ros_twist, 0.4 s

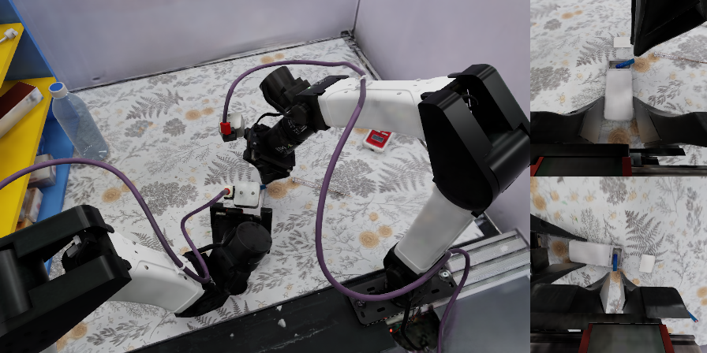R 292 -128 70, 18 55 -81, 95 -30 0, 20. L 225 -69 23, 86 -38 -36, -40 -92 0, 54. Camera -137 3 702, 55 -17 -82, -31 -95 0

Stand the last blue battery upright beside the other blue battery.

right_twist: {linear: {x: -0.001, y: 0.001, z: -0.041}, angular: {x: -0.09, y: 0.01, z: -0.03}}
right_gripper: {position: 0.019}
left_twist: {linear: {x: 0.000, y: 0.000, z: 0.000}, angular: {x: 0.00, y: 0.00, z: 0.00}}
left_gripper: {position: 0.040}
